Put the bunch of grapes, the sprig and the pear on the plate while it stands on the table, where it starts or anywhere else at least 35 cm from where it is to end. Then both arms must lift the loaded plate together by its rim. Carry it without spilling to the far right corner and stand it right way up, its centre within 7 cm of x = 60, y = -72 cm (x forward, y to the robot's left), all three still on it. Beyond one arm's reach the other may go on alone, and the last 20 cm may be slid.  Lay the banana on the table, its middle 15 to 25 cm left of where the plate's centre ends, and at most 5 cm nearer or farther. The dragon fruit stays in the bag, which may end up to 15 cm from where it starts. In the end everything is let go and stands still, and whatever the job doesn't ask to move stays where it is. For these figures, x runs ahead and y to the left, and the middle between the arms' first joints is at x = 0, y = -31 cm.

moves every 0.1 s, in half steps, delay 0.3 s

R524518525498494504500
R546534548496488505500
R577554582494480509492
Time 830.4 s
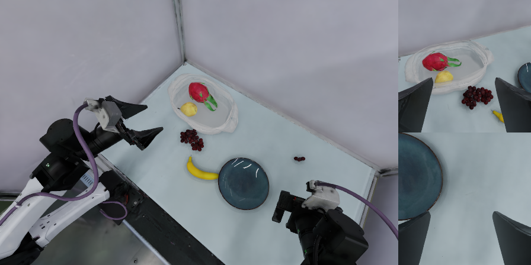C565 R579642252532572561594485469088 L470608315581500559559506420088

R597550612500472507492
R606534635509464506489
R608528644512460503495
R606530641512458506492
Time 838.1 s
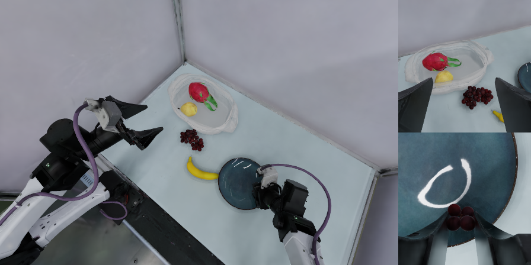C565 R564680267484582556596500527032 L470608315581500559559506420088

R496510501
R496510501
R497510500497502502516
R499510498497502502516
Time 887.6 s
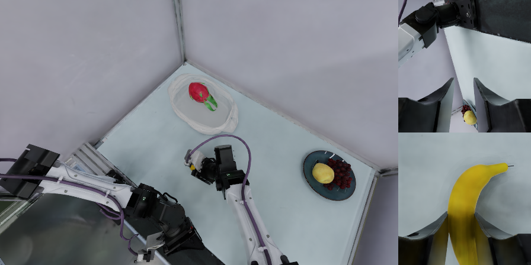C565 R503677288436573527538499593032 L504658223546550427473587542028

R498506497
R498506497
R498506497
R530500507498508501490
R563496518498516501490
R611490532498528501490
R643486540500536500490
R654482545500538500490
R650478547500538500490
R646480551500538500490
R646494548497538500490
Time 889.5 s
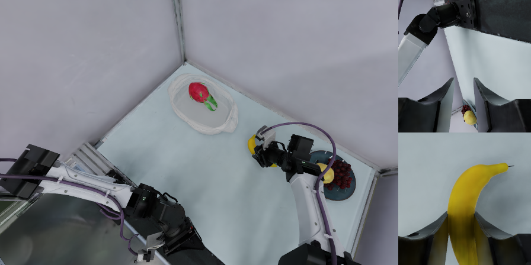C565 R568671308459570559580497560032 L504658223546550427473587542028

R615540524488542501490
R595546516488538501490
R564560509490528503490
R546568505491520502490
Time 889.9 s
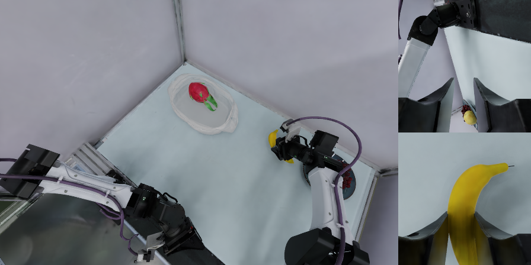C565 R590673315471569566590498543032 L504658223546550427473587542028

R530564503493514500490
R525552506496512498490
R523534508498510497490
R521528504498510497490
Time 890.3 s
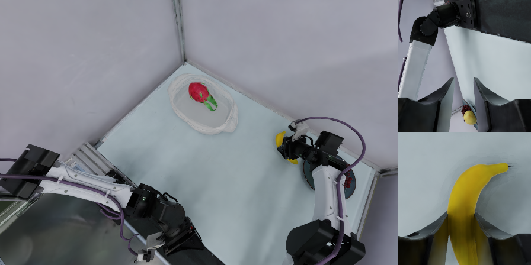C565 R598679316475571566594501534032 L504658223546550427473587542028

R520528503496510495490
R518526501496510495490
R518526501496510495490
R517526500496510498490
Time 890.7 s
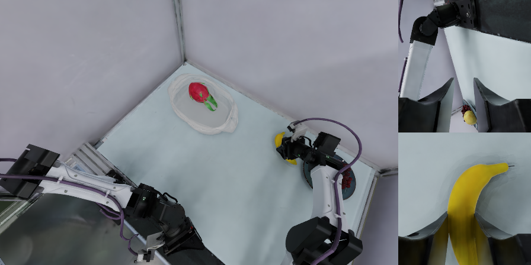C565 R599682316476571566594501533032 L504658223546550427473587542028

R513526498494508499525
R509524496494506499525
R506516495496504501524
R503502498
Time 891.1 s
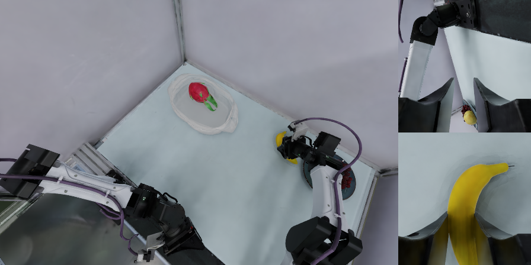C565 R600682317478571567595499531032 L504658223546550427473587542028

R502494499
R500494500
R498496501
R498496501
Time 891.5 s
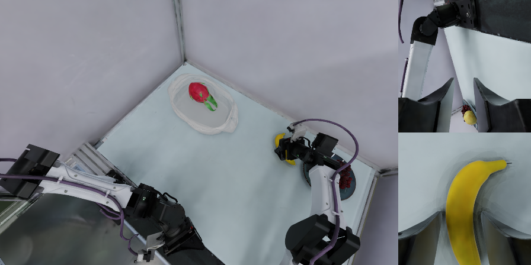C565 R601685316480572566596500529056 L504658223546550427473587542028

R498496501
R497496500
R498496501
R498496501
R498496501
R498496501
R497496500
R498496501
R498496501
R504474479
R510450457
R514426432
R515396416
R503382420506520485500
R488384427505540474500
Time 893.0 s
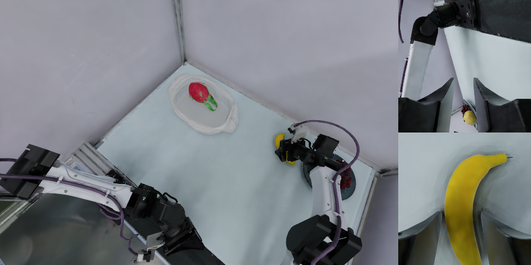C565 R602686313480573565596502528056 L504658223546550427473587542028

R477398432509560466500
R481402454518574461500
R490410463531584462500
R501414462539592466500
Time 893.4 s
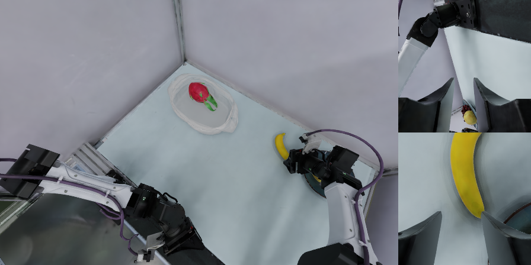C565 R603674298489576564598499517056 L504658223546550427473587542028

R511412462550594470500
R512404463560594473500
R514402462569592478500
R511400462574588482500
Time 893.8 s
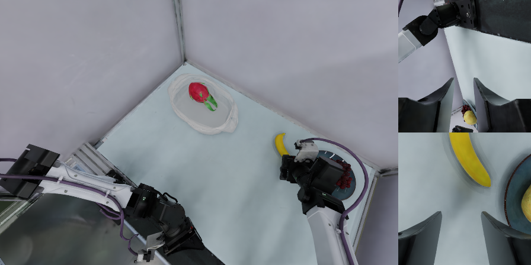C565 R595666288521572566598484485056 L504658223546550427473587542028

R511406462575582486500
R510410463574576489500
R514428475558556491500
R517442482542540493500
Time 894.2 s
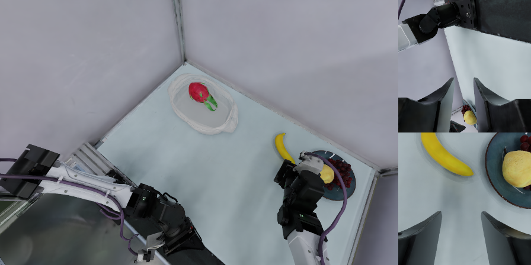C565 R593658281552553567584483448056 L504658223546550427473587542028

R520456490528526494500
R514468492518518494500
R508474491514512495500
R507476490511510494500
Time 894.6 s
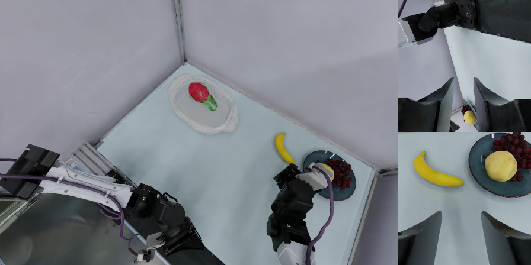C565 R593652278568538563569495428056 L504658223546550427473587542028

R504480492509508496500
R502484496508506497500
R500492500
hold
